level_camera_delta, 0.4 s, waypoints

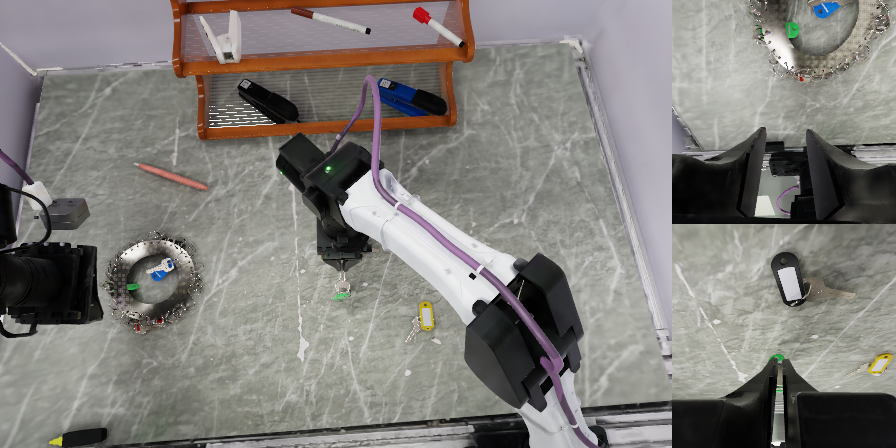R 6 690 164, 1 100 -1, 100 -1 3, 7. L -361 611 76, 1 99 16, 100 0 -1, 41. Camera 748, -1 95 31, 100 1 0

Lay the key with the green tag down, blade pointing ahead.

R481535517500503501493 L500500500500499500499
